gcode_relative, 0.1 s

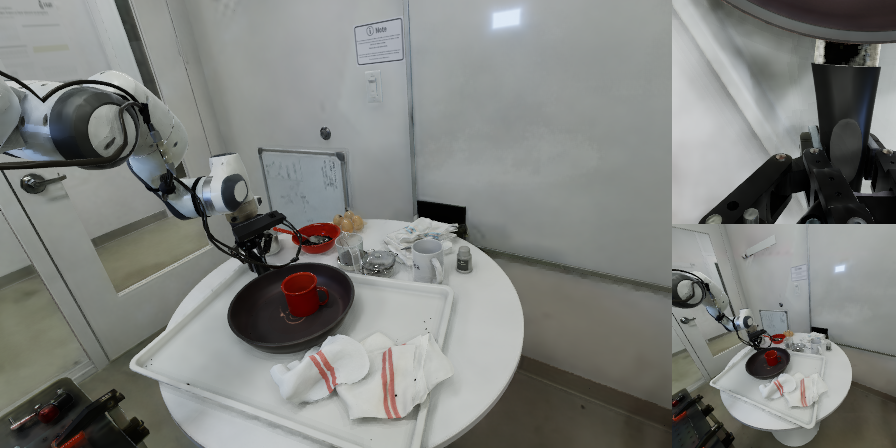R 680 236 51, 2 -2 -100, -94 33 -2, 28. Camera 128 -524 584, 70 56 -43, 56 -81 -15

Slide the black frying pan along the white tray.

G91 G1 X0.0 Y0.0 Z0.0 A0.0 B0.0 C0.0 S0.1
